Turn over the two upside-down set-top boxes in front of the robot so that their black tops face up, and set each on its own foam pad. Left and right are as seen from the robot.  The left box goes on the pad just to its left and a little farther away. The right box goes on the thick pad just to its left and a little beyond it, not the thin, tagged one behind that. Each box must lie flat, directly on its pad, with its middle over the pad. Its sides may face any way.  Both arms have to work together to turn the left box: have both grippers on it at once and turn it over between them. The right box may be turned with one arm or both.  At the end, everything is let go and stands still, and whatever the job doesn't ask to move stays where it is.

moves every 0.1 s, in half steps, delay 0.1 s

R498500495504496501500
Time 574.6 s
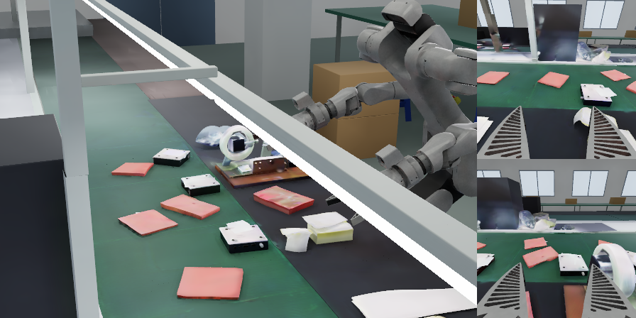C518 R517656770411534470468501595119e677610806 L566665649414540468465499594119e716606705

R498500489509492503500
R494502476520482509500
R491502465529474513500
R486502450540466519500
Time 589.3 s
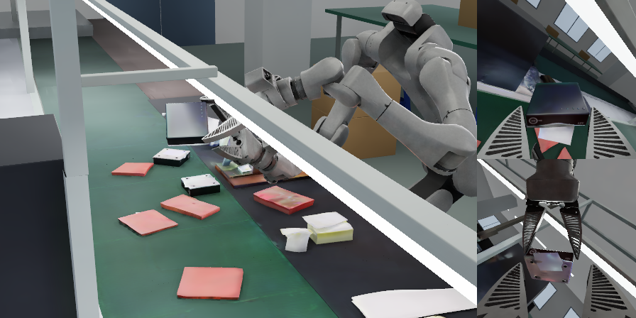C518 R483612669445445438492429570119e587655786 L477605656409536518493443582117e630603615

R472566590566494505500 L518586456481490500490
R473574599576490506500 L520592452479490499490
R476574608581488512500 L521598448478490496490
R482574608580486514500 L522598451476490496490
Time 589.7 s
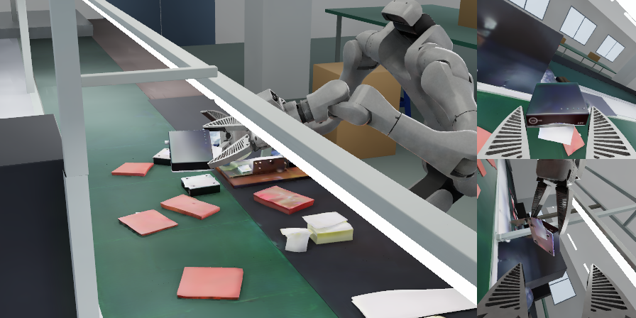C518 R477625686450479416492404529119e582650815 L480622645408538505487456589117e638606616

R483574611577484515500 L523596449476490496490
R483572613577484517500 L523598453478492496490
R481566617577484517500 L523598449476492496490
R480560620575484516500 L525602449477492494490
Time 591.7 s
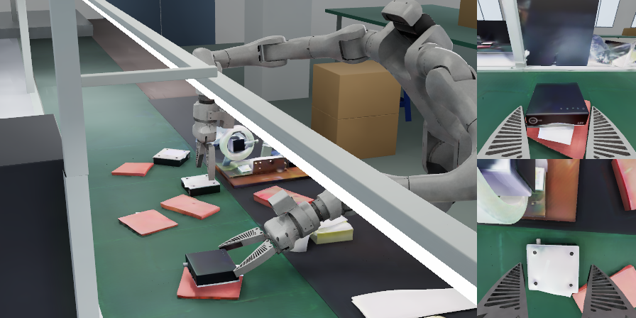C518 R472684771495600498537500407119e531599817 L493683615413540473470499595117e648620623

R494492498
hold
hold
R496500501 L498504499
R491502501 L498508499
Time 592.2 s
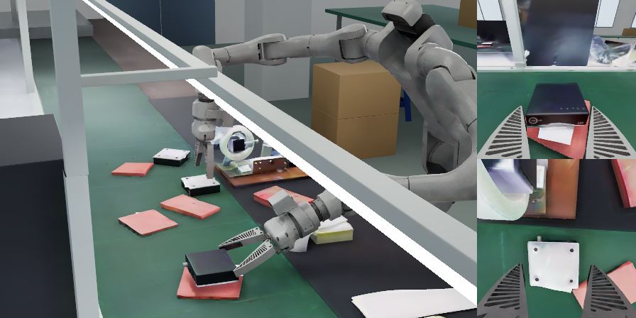C518 R471683771494600497536500407119e531598817 L493683616412540473470499595117e648620623

R489508500 L500514500
R490512498e494486494 L500518500
R492524497e494488494 L500522500
R482522496 L498520499
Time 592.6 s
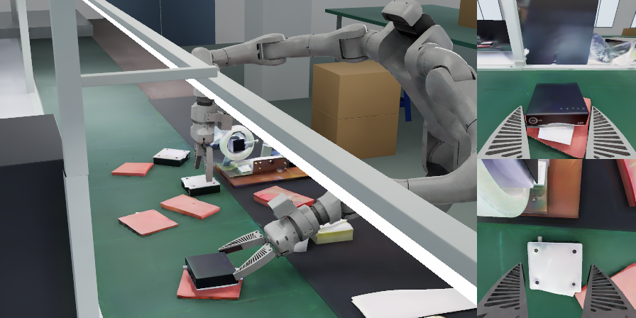C518 R469686772494600498537500407119e530598816 L493686616412540473470499595117e647622624

R491530497 L498514499
R499536496 L500510500
R501528496 L500508500
R501518496e497492501 L500506500
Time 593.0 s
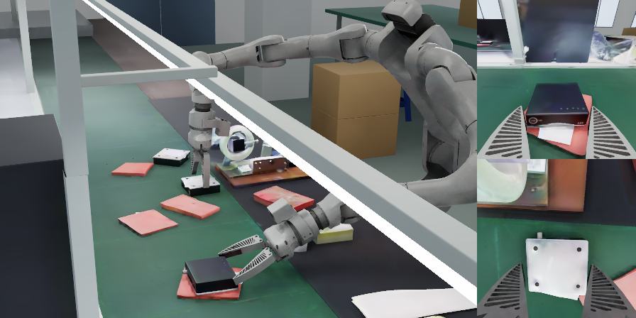C518 R467692772494600498537500407119e530599814 L493689615412540473470499595117e647623624

R499508496e497486503
R491492497
R494494498499498502460 L500500500498500499514
R497500501500498500460
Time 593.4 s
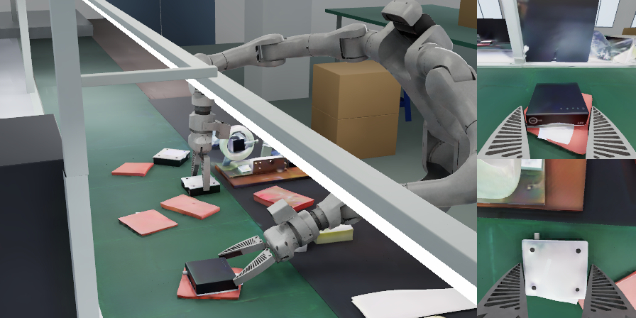C518 R468693771494600497536500407115e530598814 L493689615412540473470499595117e647623625

R501500498500500500460
R501500498500500500460
R501500498500500500460
hold
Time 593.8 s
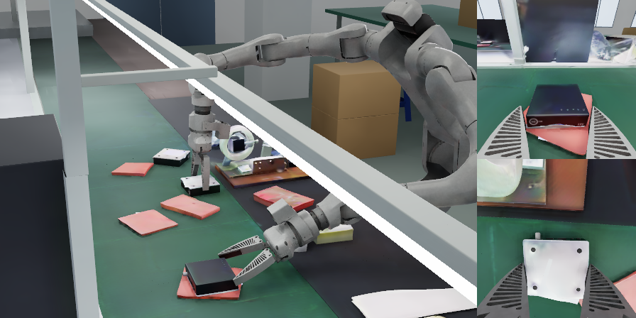C518 R467693771494600497537500407112e530598814 L493689615412540473470500595119e647623624

hold
R500492500 L508496503
R500482500 L517490506
R501464498498500499490 L532478512503500499500
R501450498498500499490 L544470520506500500500
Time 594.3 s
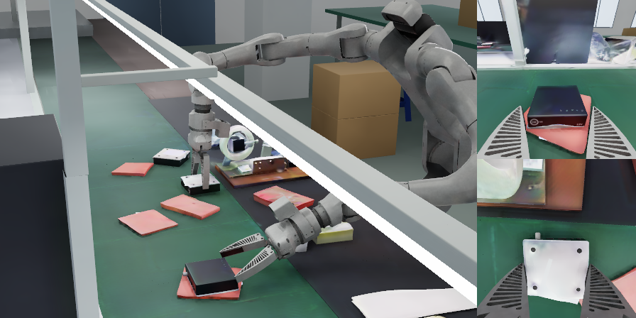C518 R468691771494600497537499407112e530596815 L494686616412539472470500595119e649622624

R499444480487508502490e502462529 L537466545519500505500
R497442461476512502490e510466542 L527464567533498508500
R491436437461520501490 L514454597555498513500
R495438420452526498490 L504446618570498517500e543540535
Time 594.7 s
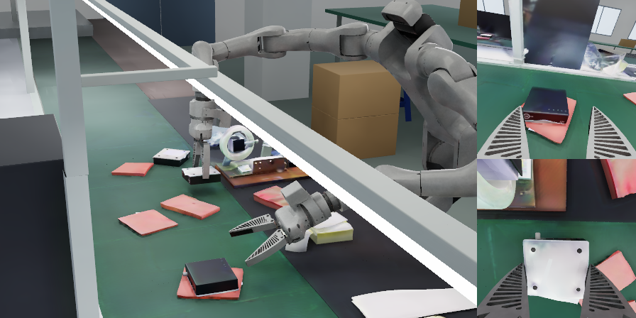C518 R468681765494599485531487406112e531592820 L500677626411539479469481593119e656619624

R495438413446526491490 L499440632579500518500e541558547
R499442415443524486490 L500442640581500517500
R499442415444522484490 L502438637582502515500
R499442415445520480490 L499430632584504513500
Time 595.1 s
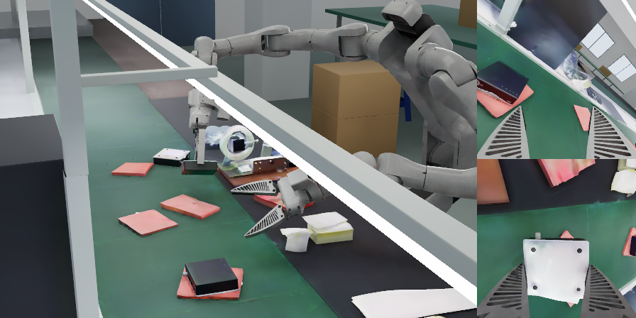C518 R468668745495586449513450415111e535593827 L500664653406535500474431568119e662628632

R500440411444518478490 L498428629584506509500
R505440408442514477490 L496426628585508507500
R514442409443510475490 L489428624582510504500
R518446409445510476490 L481432623578514501500e467558562
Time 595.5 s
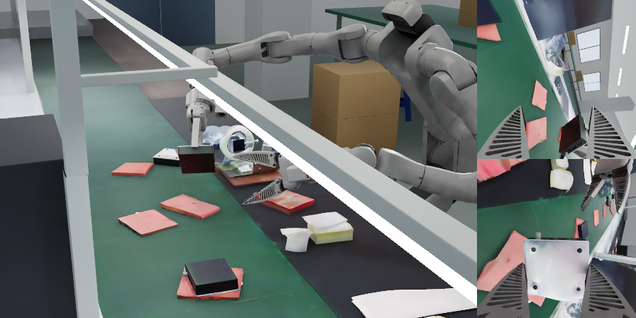C518 R469654726498558419494419442111e536599827 L499650681406523523480403517119e663638641

R518454419454508479490 L471444598560512498500e455552554
R516466433462506482490 L466458581547512498500
R510476455472504488490 L470472549530506498500
R508486471484502492490 L474486525515502499500
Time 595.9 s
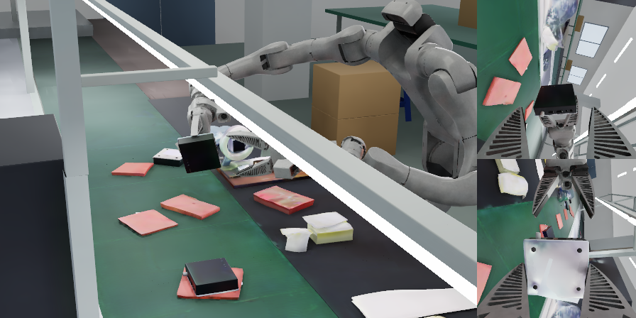C518 R472645711500531405480407470111e537606824 L495641702409512539478405479119e656647651

R503490486491502497490 L483494511506500500500
R498492493 L489498502
R499496497 L494500498
R499496497 L498500495
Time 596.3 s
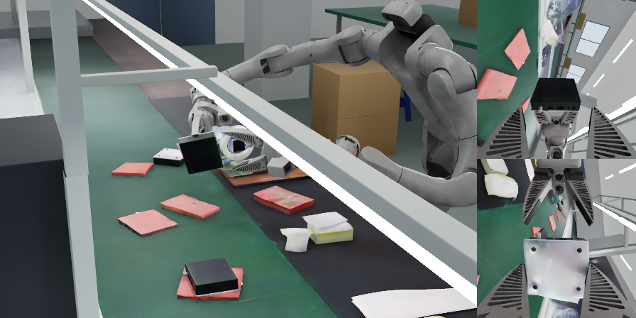C518 R473644708500525403477406475111e538609823 L492639705409510541478406475119e652648652

R499494497 L498502495
R496494499 L498502495
L498502495
hold
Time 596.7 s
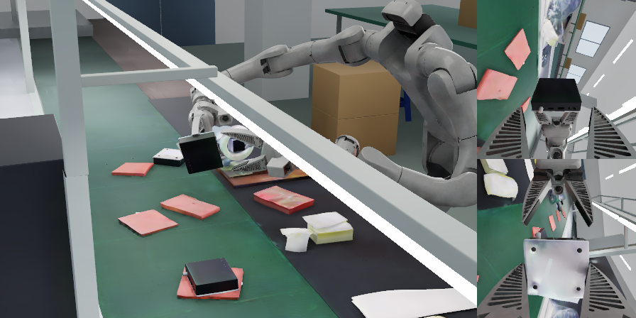C518 R473643708500525403478406476111e538609823 L492639704409511540478406475119e651649652

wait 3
L491500501
L484502503
L471504509
L462504512
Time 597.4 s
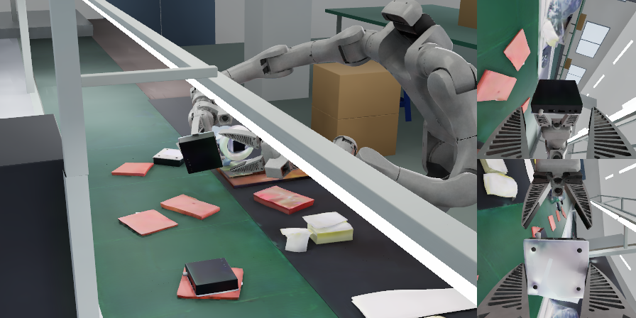C518 R473643708500525403478406476111e538609823 L489640705409511540478406475119e649649652

L464502512
L468500512
L478500509
L487498506
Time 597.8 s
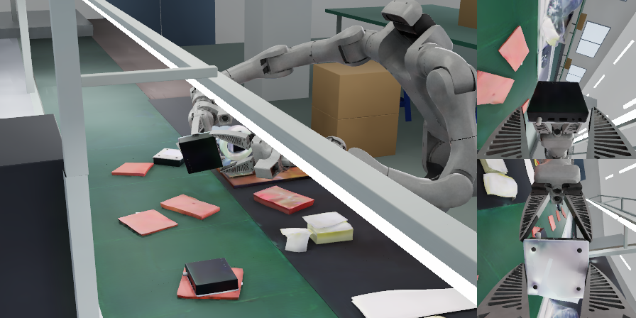C518 R473643708500525403478406476111e538609823 L483641707409511540478406475119e643650653

L495498502498502499460
L499500502498502499460
L499500502500500500460
R502504501 L501502503500500500460
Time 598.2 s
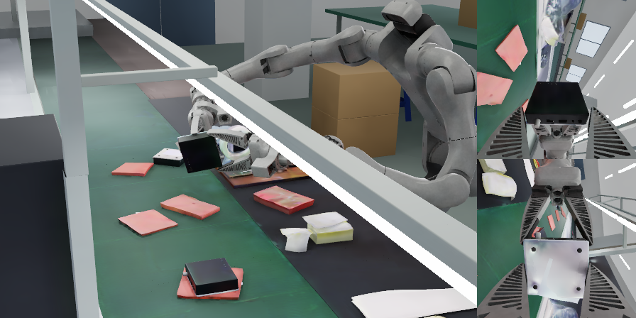C518 R472643708499525403478406476111e538609823 L482641707409511540478406475117e641650653

R502504501 L501502503500500500460
R502502501502500501514
R502502501502500501510
R502502501500498500509
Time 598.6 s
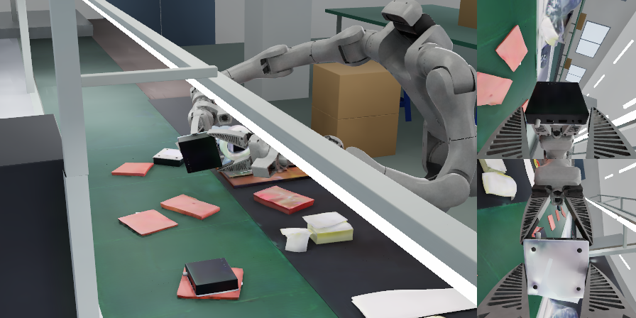C518 R472643708499525403478406476114e538609823 L482641707409511540478406475117e641650653

hold
hold
hold
hold
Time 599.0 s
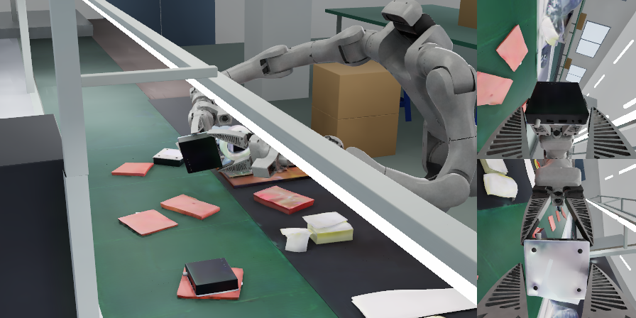C518 R473643708500525403478406476119e538609823 L482641707409511540478406475117e641650653

R498498510 L501500496
R500496519 L500502494
R497490537 L498504487497500501490
R497484550500502500500 L500506483496502501490
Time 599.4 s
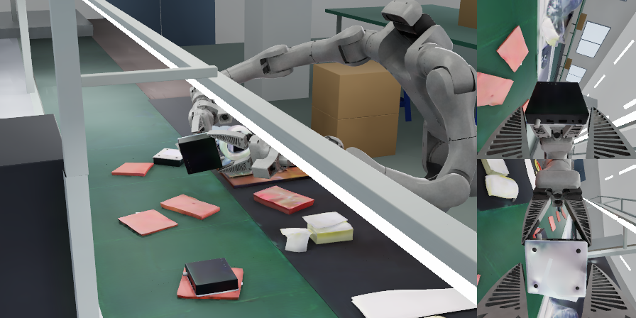C518 R473643710500525403478406476119e538608824 L482642707409511540478406476117e641650653

R493470555503506499500e516474544 L496514492480502503490
R492458557503508497500 L492524504464502506490
R489454555508510496500 L488534521443504511490
R488450551508512495500 L485538529429506515490
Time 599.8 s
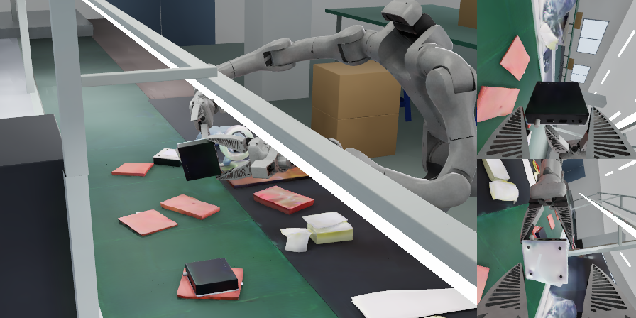C518 R472636720497527404475406475119e541603832 L481647707409517538480402495117e639648650

R489448549506508496500 L484538533422510516490
R491450550505504498500 L482538532417512517490e454486486
R496454547499496502500 L481542534418514515490e448486490
R497456550494490506500 L485544537421514514490
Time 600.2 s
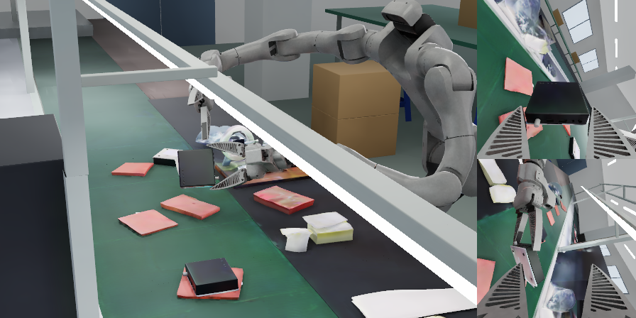C518 R470625730494530405472408473119e544598838 L478658714409527532493415551117e631645646

R500474536492488505500 L483546534419516513490
R501486520494488504500e484546462 L482548532419518511490
R502496505495492502500 L480558527422518510490
R510534508499496496500 L480566527426518510490
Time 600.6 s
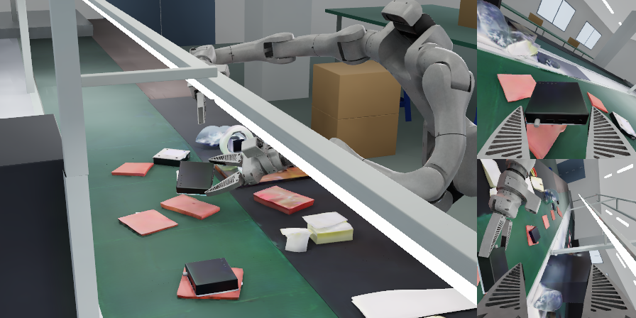C518 R468615736497525403480405476119e540600832 L476671723410536525508458590117e619642646

R513544505503496492500 L482570521442514507490e451496525
R509526499500496494500e499532474 L483566513456510505490e464502529
R505512498e498520482 L493558514473506503490
R506514496 L495540507487504502490
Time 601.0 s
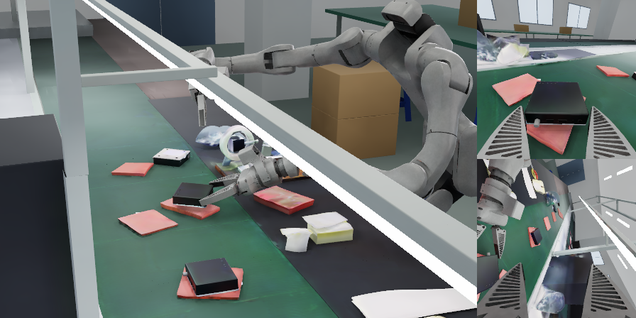C518 R469619737500525403478406475119e540609826 L474686727411541518518496598117e609640649

R503506499 L494520500
L494508498
L496504499
L498502499
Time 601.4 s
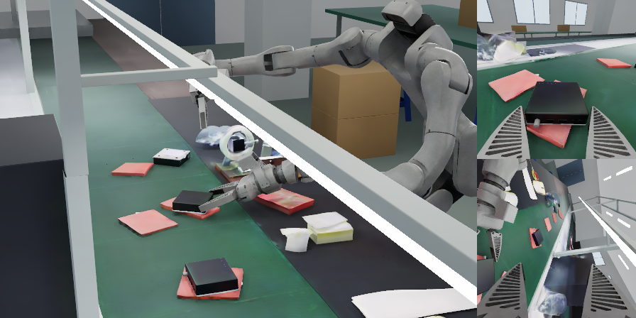C518 R470620737500526403477406475119e540610826 L474691727411542518520500598117e608641651

L498502499500500500514
hold
hold
hold
